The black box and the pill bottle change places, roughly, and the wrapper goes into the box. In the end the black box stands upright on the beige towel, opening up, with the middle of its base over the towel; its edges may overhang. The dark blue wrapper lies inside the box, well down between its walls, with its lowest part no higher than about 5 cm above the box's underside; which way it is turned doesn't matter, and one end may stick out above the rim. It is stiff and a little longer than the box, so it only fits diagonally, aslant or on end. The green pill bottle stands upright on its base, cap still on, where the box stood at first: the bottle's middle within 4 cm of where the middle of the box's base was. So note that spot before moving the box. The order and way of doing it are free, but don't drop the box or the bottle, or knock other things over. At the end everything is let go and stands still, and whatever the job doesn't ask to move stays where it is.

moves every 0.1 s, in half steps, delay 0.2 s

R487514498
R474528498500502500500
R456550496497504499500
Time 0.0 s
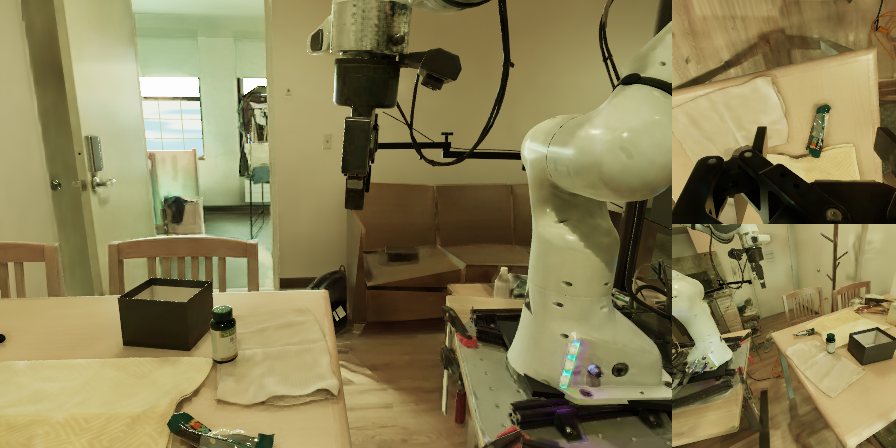C514 R507526375495600509484508402088e626438385

R444566496497506499500
R435576496497506497500
R431580496499508496500
R429580495499508496495
R426576493499508496495
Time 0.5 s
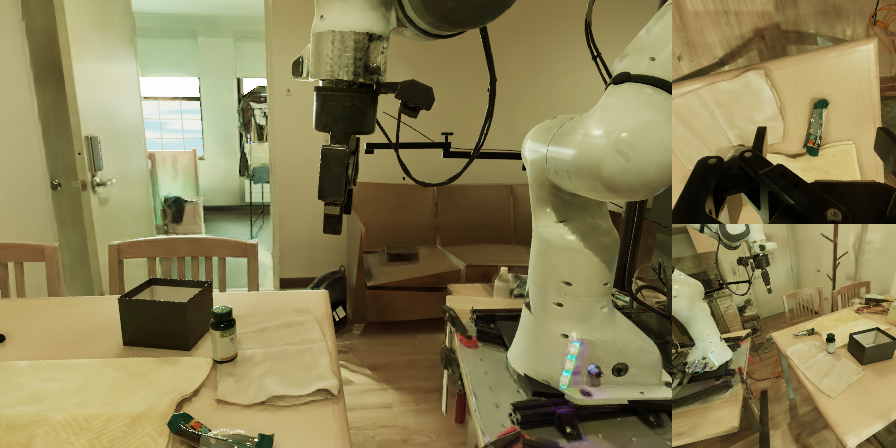C514 R499537375495600507483506402088e615433385

R422572493499506496500
R420570495499506496500
R418570496499506496500
R418572494499508496500
R418574494499508496500
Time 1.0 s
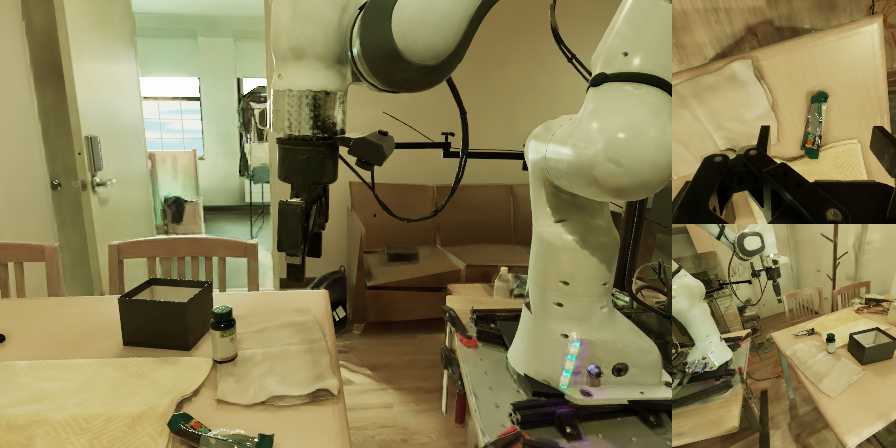C514 R488551374497600505480504402083e595429385

R417576492497506497500
R417576492497506497495
R417576492497506497495
R417576492497508497495
R417578492497508499500
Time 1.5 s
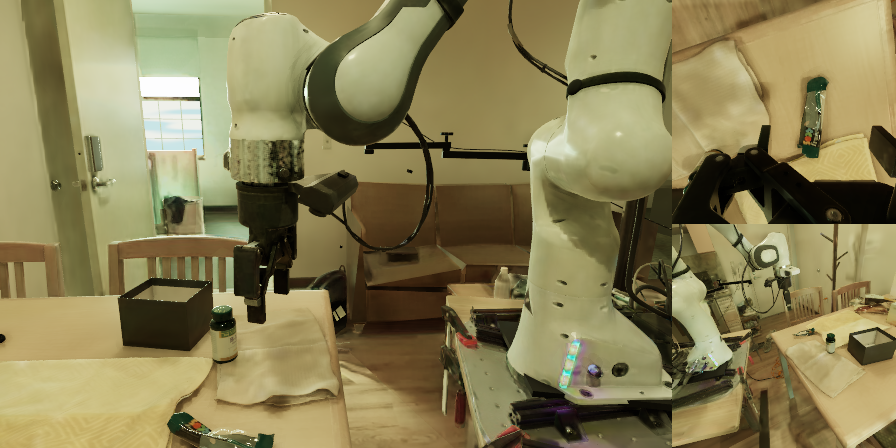C514 R477564373498600503477503403078e573430387

R417578492497508499500
R420574495497506499500
R436556498
R441548501
R448540501500504500500
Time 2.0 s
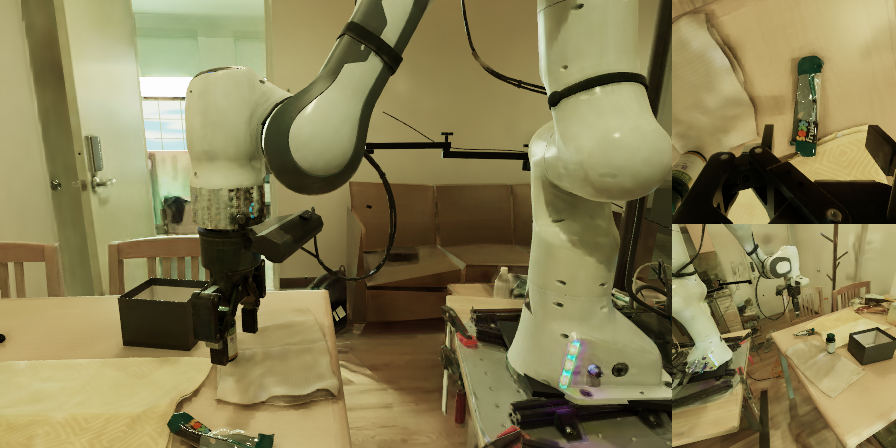C514 R466577371500600501474501403077e554436390

R452534501
R458532501500504500500
R463526502
R466522501
R471520501
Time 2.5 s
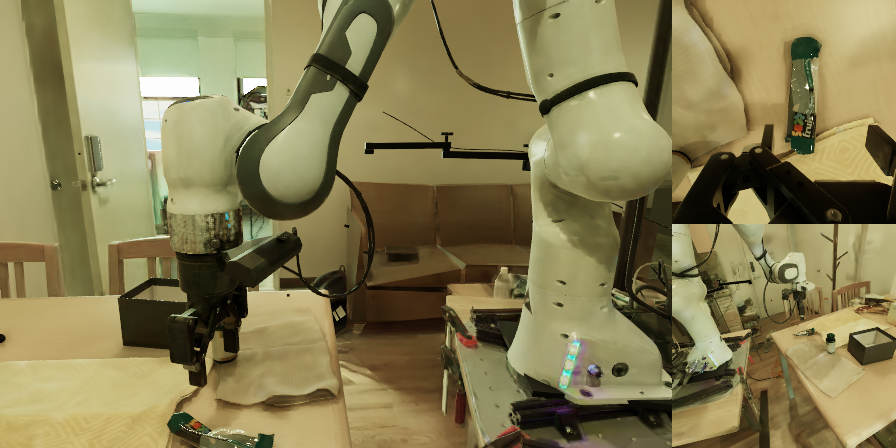C514 R460583371500600500473500404077e545440392

R473518501503504501500
R473518501
R473516501
R477512501
R480508503
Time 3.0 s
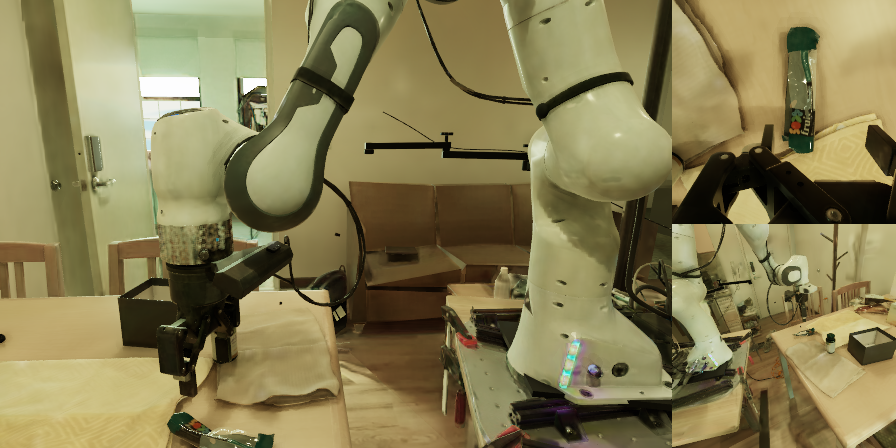C514 R457586371501600499472500404077e541443392

R484506503
R487502504
R487502504
R489502504
R491502503
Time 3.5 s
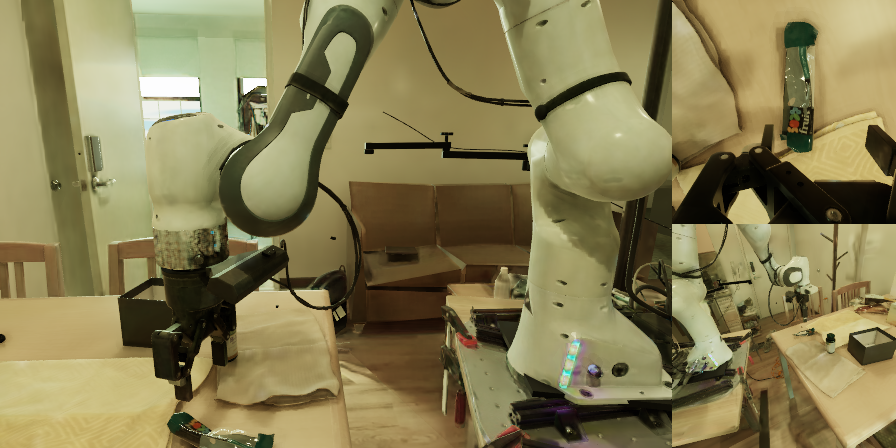C514 R456587371501600499471500404077e540444392

R494502502
R496502501
hold
hold
hold
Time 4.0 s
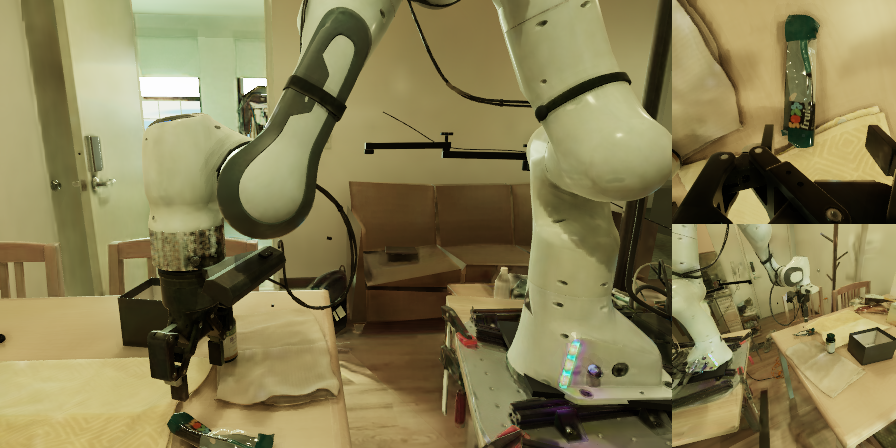C514 R454588371500600501471501404077e539445392

hold
R496516506500500500492
R491534510500500500492
R484560516499502498488
R479580520499502498494
R477594518497502499492
R477602514
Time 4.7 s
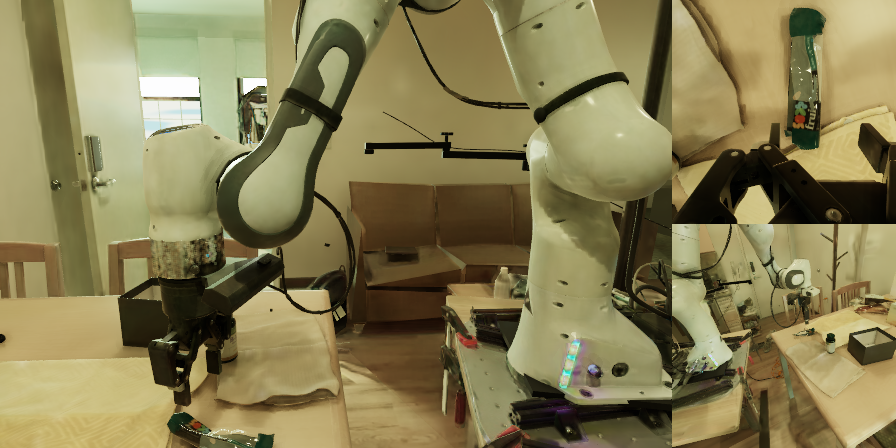C514 R453593373500600501470501404062e535448393

R483596506
R487588500
R491570497
R491554497
R492532496
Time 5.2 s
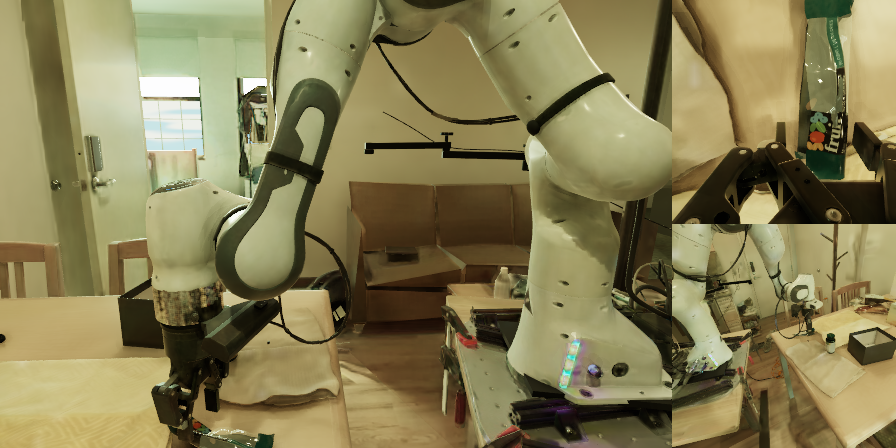C514 R452611375501600500470500405059e526457394

R493514498
R494504500501500502494
R496500501501500502494
R498500501500500500460
R502502499500502500460
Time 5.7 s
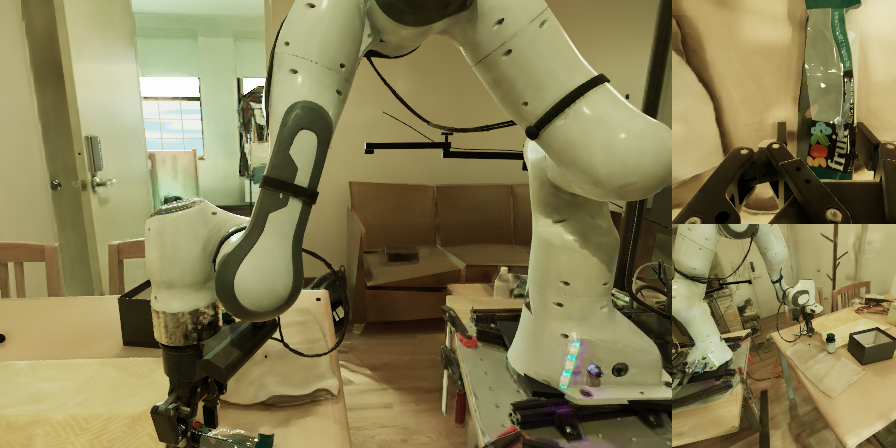C514 R450614375500600500470500405053e523461393

R502504499500502500460
R506506498499500498460
R506506498499500498463
R506506500499500498464
R506488500499500498464
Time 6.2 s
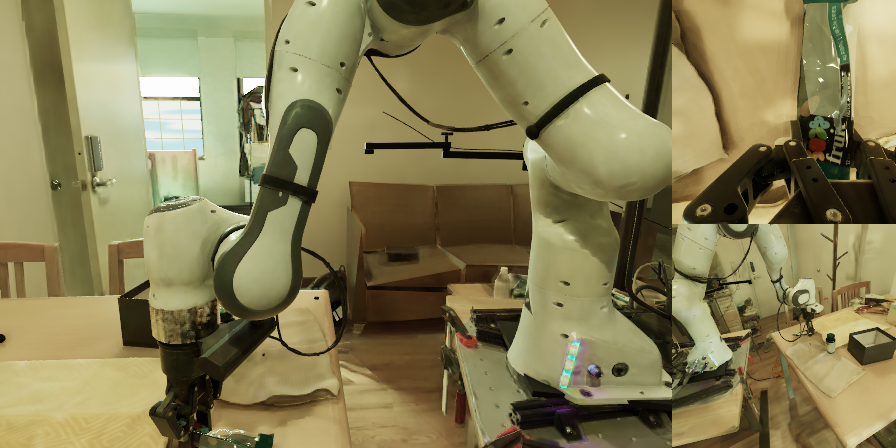C514 R450614375499600500470500405036e523461393

R505470503
R496448514
R486426528500498500490
R477414546501498502490
R472408556501494502490
R470412563500494500490
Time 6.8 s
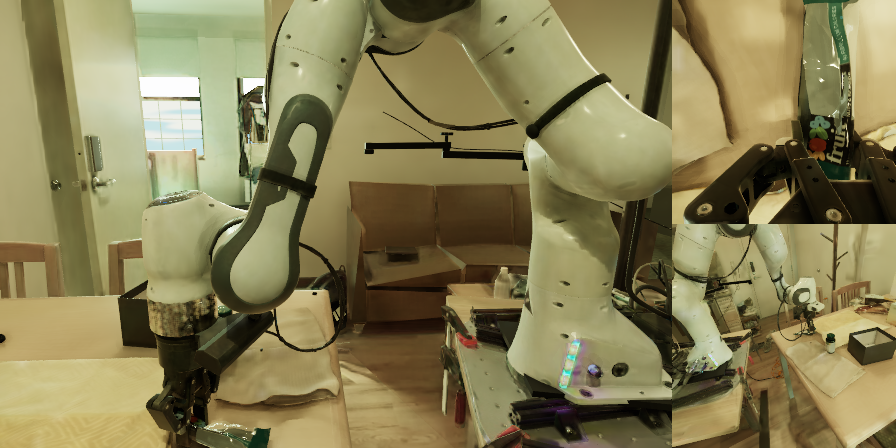C514 R447609378498600501470500405035e524459394

R472416560498494501490
R471420558497494499490
R470422556496492499490
R470422554496492499490
R469422553496492501490
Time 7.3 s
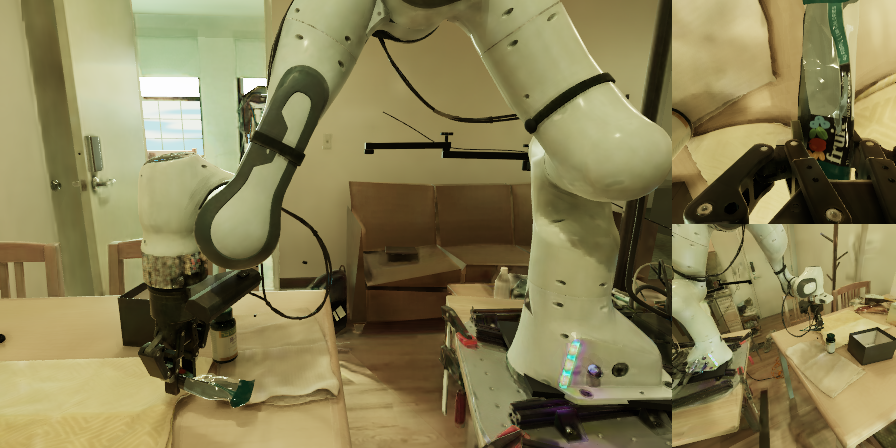C514 R439597390494600503472501404035e528455399

R470424554496492501490
R470426554496492501490
R468430555496492499490
R465434558496492499490
R461440560496492499490
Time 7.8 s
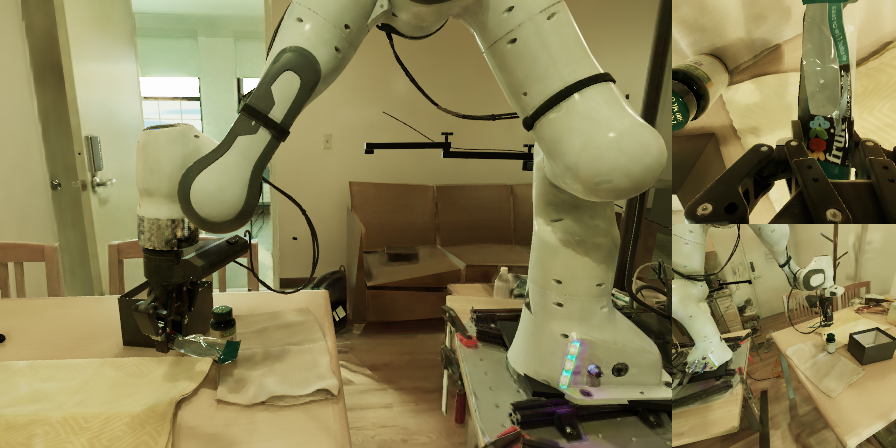C514 R431587402491600503474501403035e531453403

R459446560496492501490
R455456561494492502490
R453466562494492502490
R450478563494492500490
R446486565492492501490
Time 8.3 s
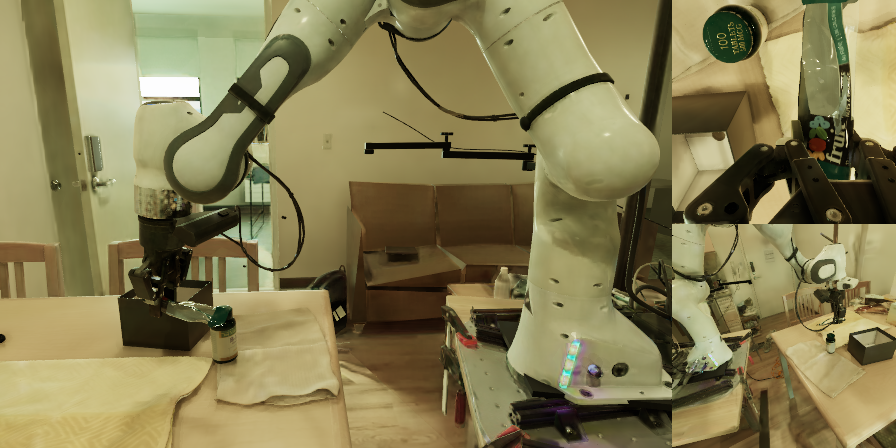C514 R423579416488599504477502403035e531454407

R444490565492492501490
R441490569492492503490
R440490567492492503490
R438488567492492503490
R438488567492492503490
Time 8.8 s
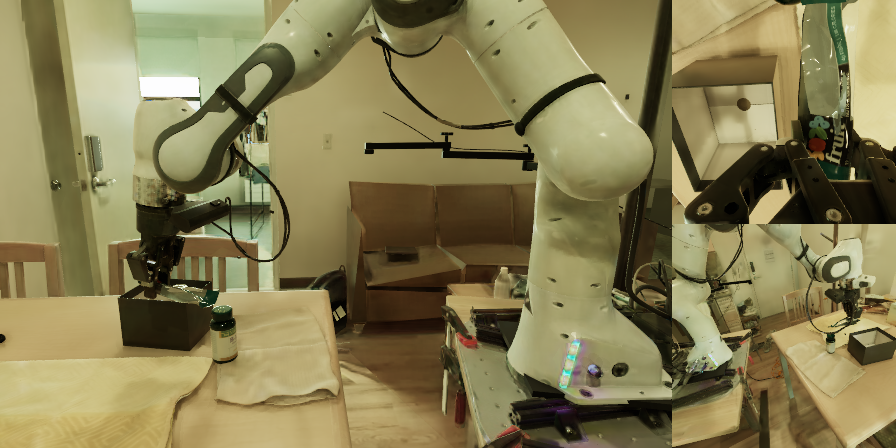C514 R414578430485599504480501402035e528459412

R436488568492492503490
R436488568492492503490
R439488565493492504490
R450490546492492503490
R456490538492494503490
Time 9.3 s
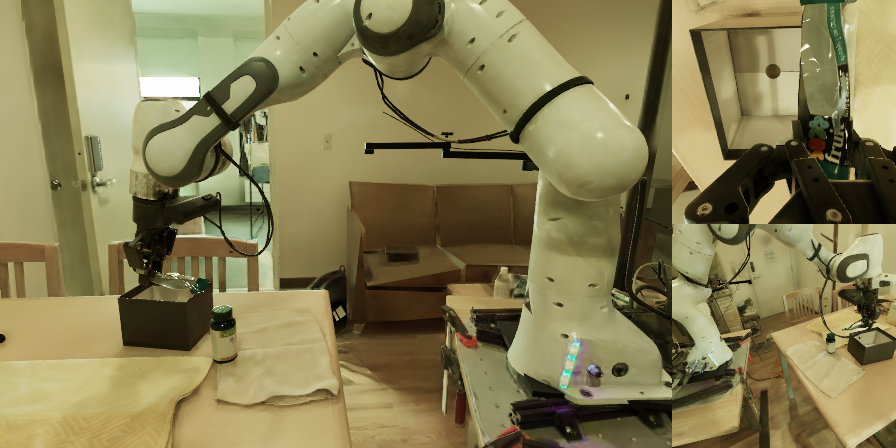C514 R404577444483598505482502402035e523467417

R462490530492494503490
R465488527492494503490
R470488525492494501490
R476488523492494501490
R479488518492494501490
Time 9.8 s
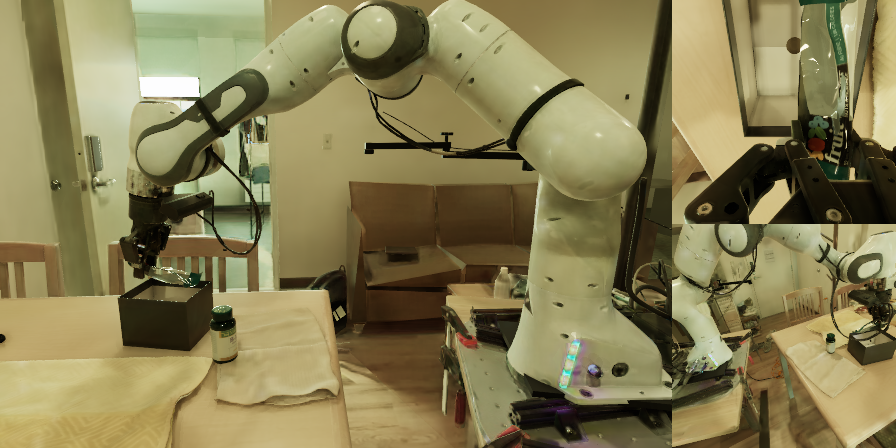C514 R398577451481598505484502401035e520474420

R480488515492494501490
R481486513490494501490
R481486513491494503490
R485486511491496503490
R489488506492496501490
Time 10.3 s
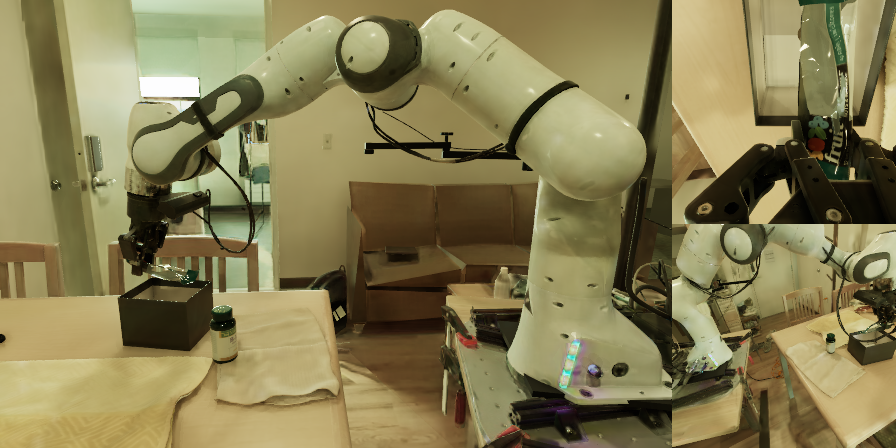C514 R395577455481598505485502401035e519478421

R492488501492496501490
R495488497492496501490
R496486495492494501490
R496486495492494501490
R496486495492496501490
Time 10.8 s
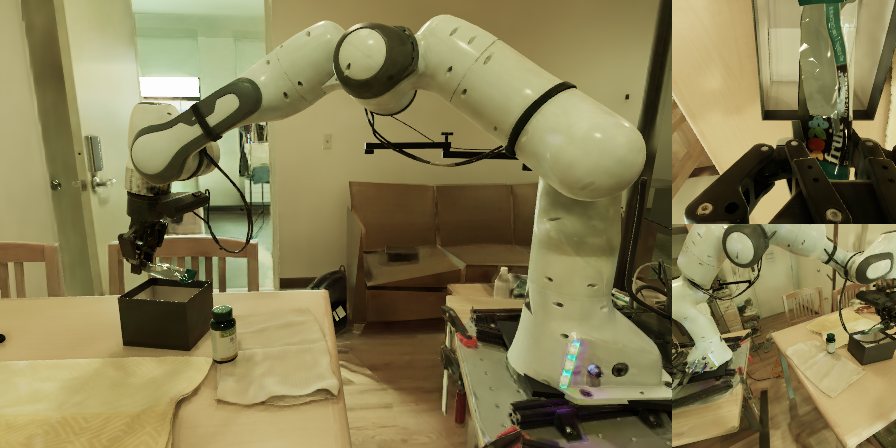C514 R395577456480598505484502401034e518480422

R497488497492496501490
R499492498494498500490
hold
hold
hold
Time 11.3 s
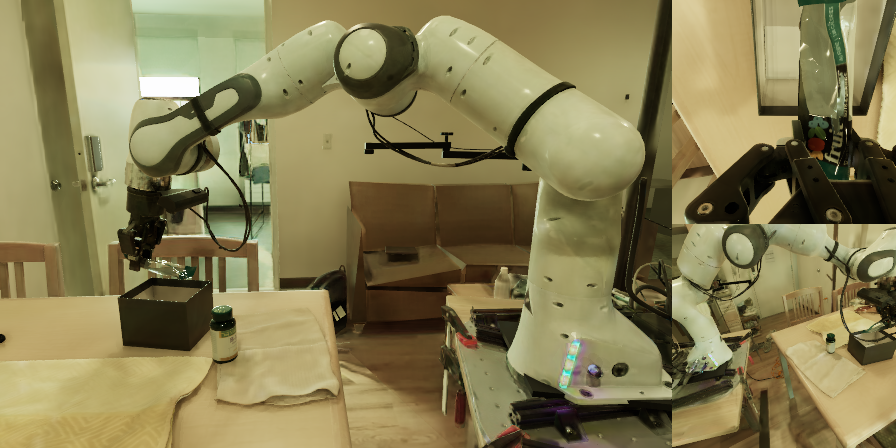C514 R394575456480598501486498401034e518480423

hold
hold
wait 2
R498504501503500509490
R498508501504500518490
R500518500506500532490
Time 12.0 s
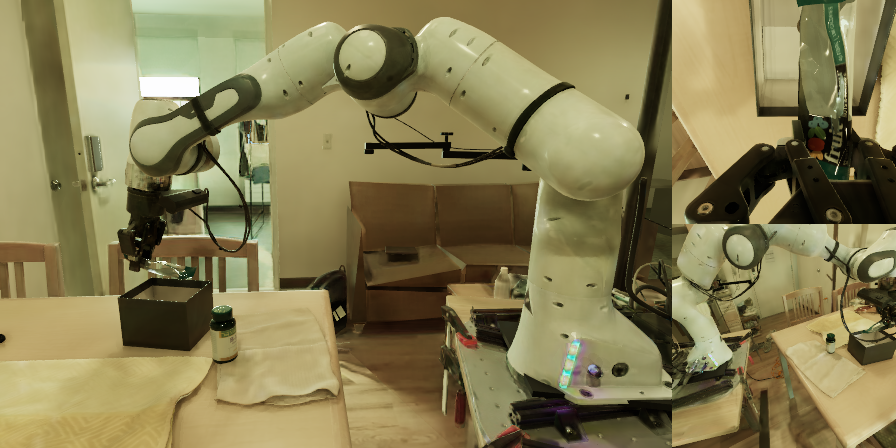C514 R394575456479598500487497401034e519481423

R510524499505500540490
R521526495507500546490
R533524493507500546490
R542526488507500546490
R545528485506498544490
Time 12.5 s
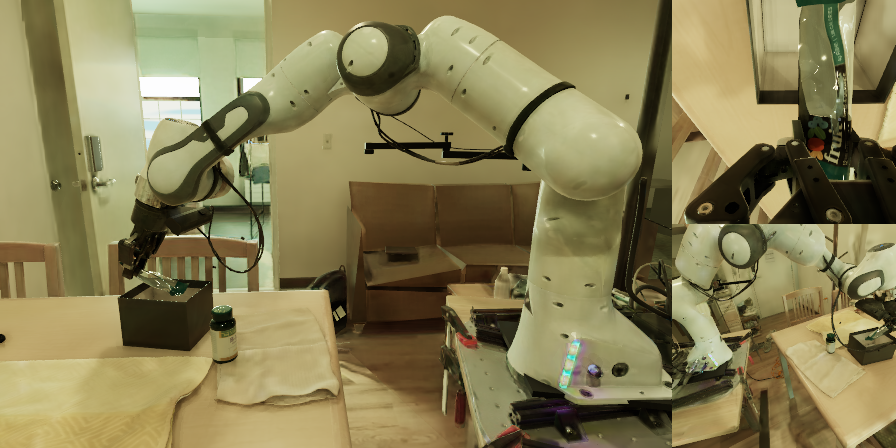C514 R389581458455589504486498401034e521480426

R547530482505498534490
R545534483505498526490
R537532483504498518490
R530528483503498514490
R523516486503498509490
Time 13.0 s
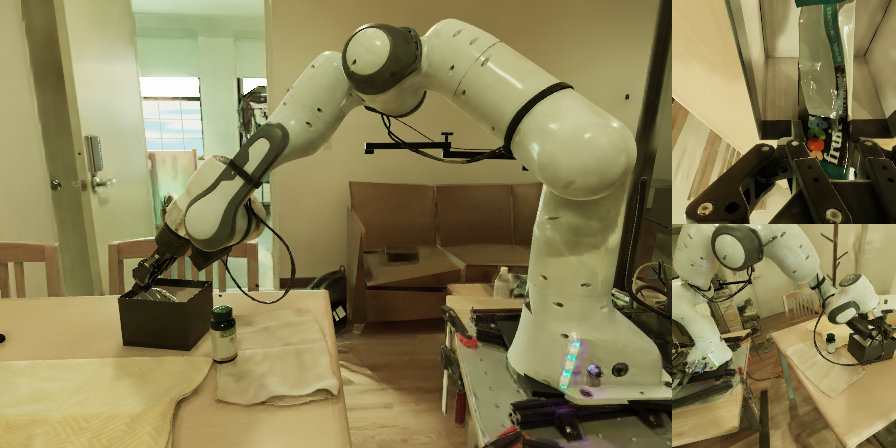C514 R394589457437578507486498401034e523480430

R517504488502496506490
R515500489
R513498489
R513498489501496502523
R513500489503498501523
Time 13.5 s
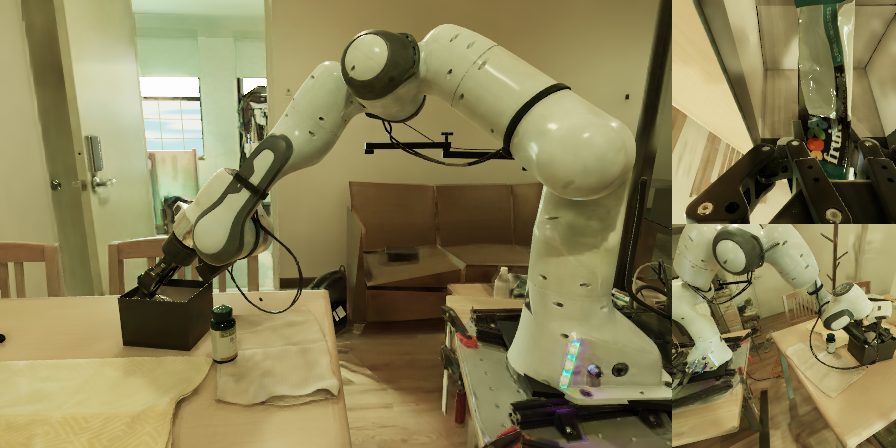C514 R395591457435576507486498401033e523482432

R513498489503498501523
R510498492503498501522
R507494496503498501513
R504492501
R505478503500500494500
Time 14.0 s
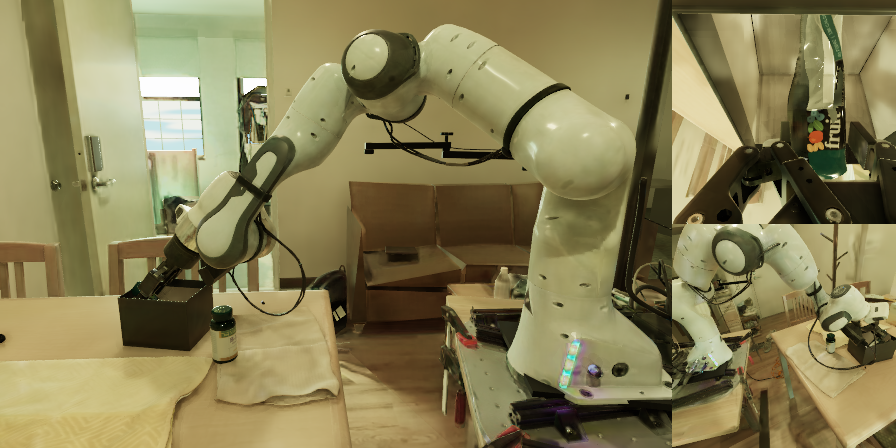C514 R396592455434575507488498401057e523481432

R509466503498502488500
R516448499498502475500
R523434494496502463500
R528436482493504454500
R530442471494506449500
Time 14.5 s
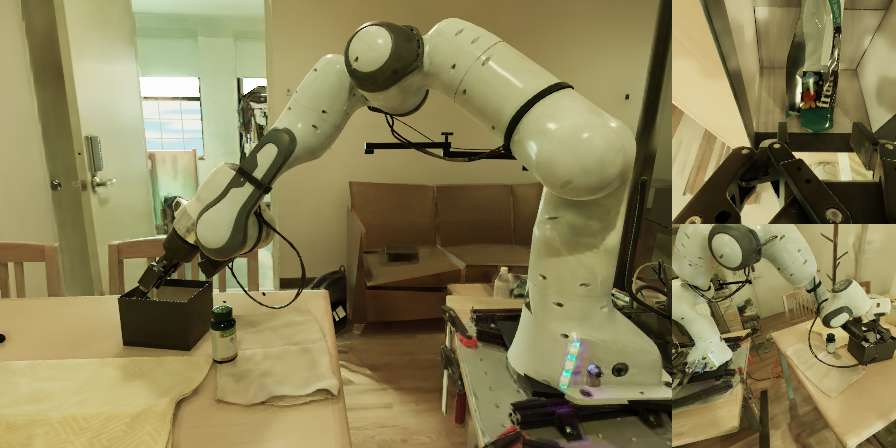C514 R397587455439579506489499401056e524476430

R528460459493506448494
R524476452493508448494
R519490449494508449494
R512498454494508456500
R502502463495506466500
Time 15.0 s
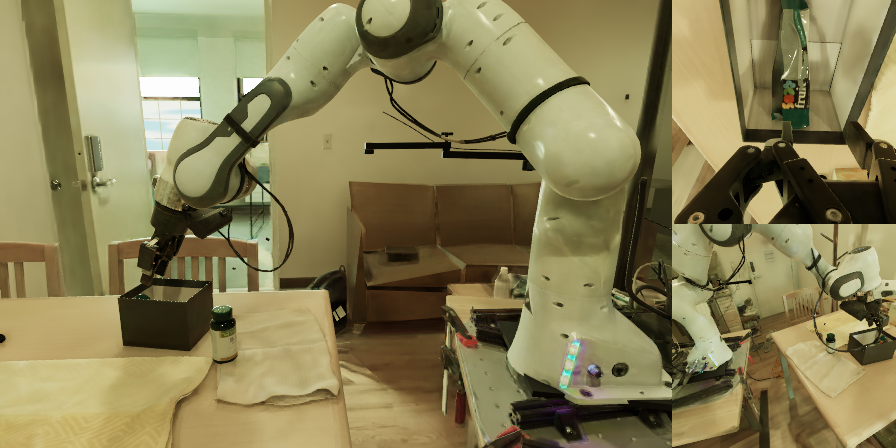C514 R404579448468595503489500401050e526466422

R499504471494506470500
R494508477495506474500
R490510478496506476500
R486512477496506480500
R482514479496504482500
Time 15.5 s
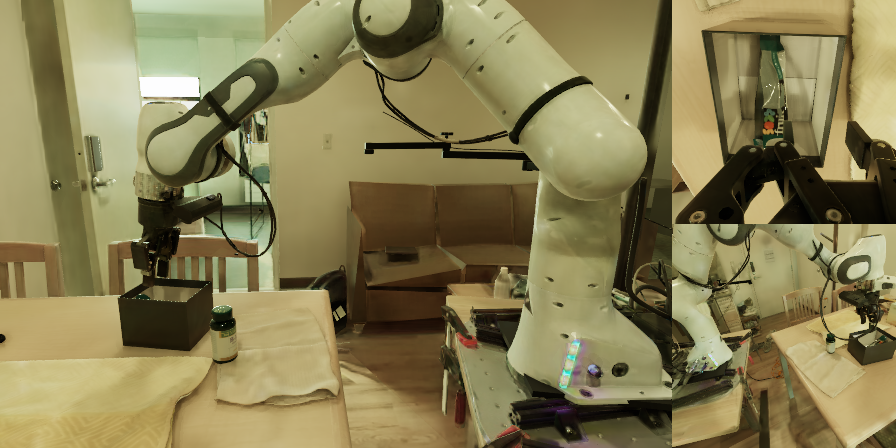C514 R408578442488599502488501401048e524467417

R482514479497504484500
R485512480496504482500
R483512482497506486500
R481510487499506490500
R480510490498504494500
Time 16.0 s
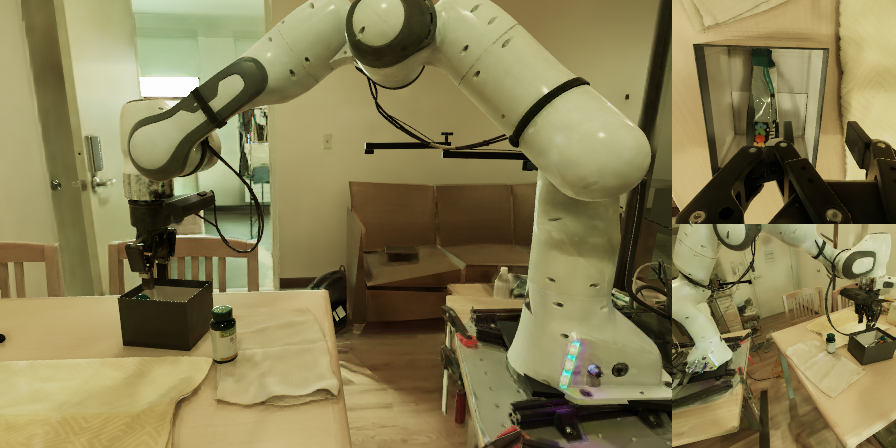C514 R410579439498600501488500401048e521470416

R480510492
R483510493
R483508493
R481504494
R480498496
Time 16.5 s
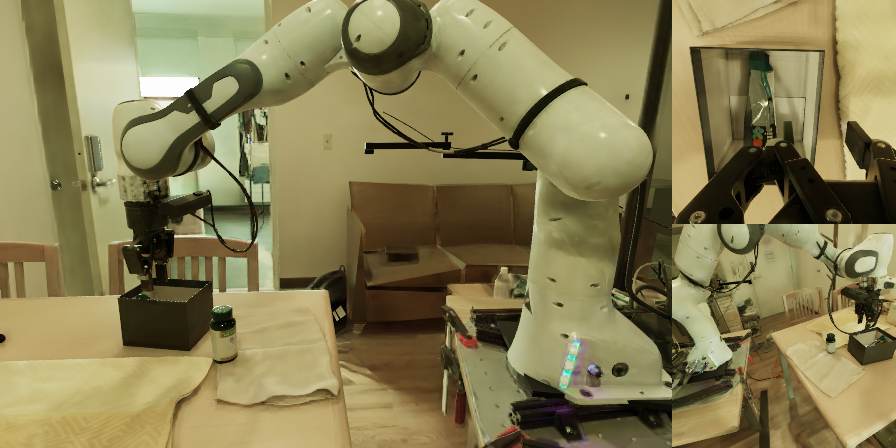C514 R410580439501600500488501401048e519473416

R482492498
R490488501
R496490501
R501494502
hold
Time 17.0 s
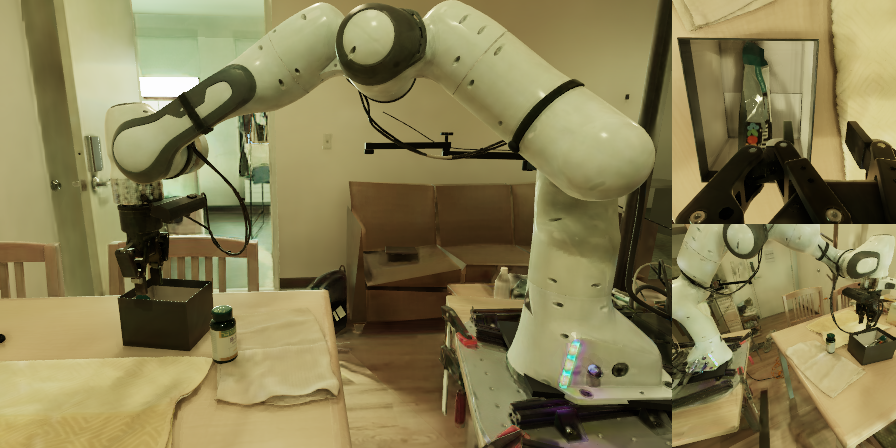C514 R407580438501600500486500401048e518475415

R504500501
R504500499
R504500499
R504500499
R504500499
R504500499
R504500499
R504500499
R504514499
R504528499
R503550501
R499566503
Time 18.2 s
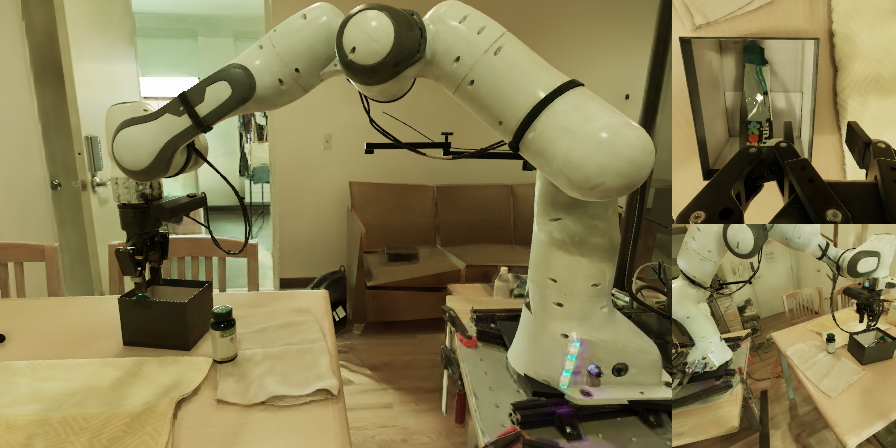C514 R407581438501600500486500401048e518476415

R493570504
R489566504
R487554504502500506500
R485542505504500505500
R483526506504498505490
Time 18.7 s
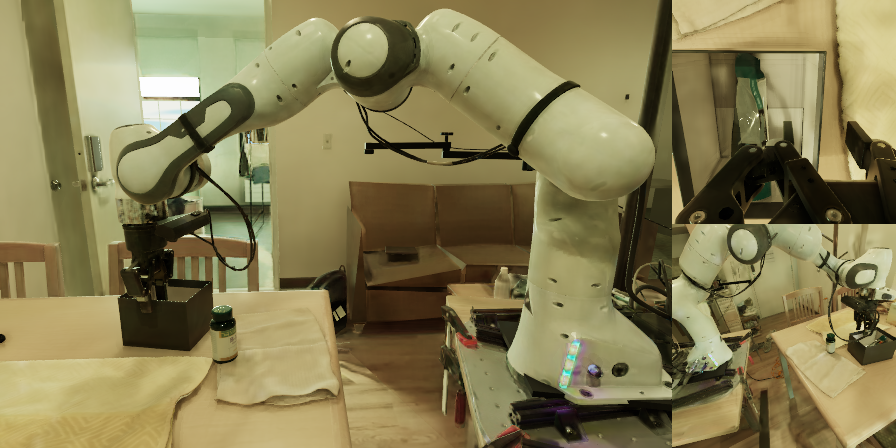C514 R409592438503600499486499401048e516480416

R483514506504498505490
R481506506504498505483
R481502506504498507490
R481502506504498507464
R481504506504498505472
